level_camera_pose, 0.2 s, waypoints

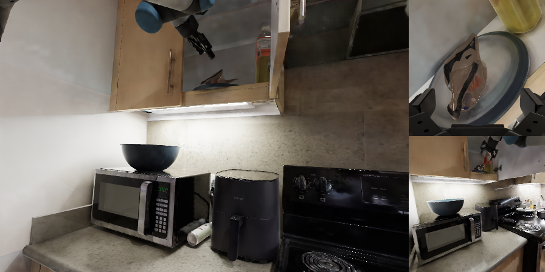R -7 -391 751, 56 41 72, 48 55 -69, 85. Camera 376, 0 -9 100, 100 -4 0
R498402438556541572548555431085

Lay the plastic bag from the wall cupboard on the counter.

R500405442556541572548555431085
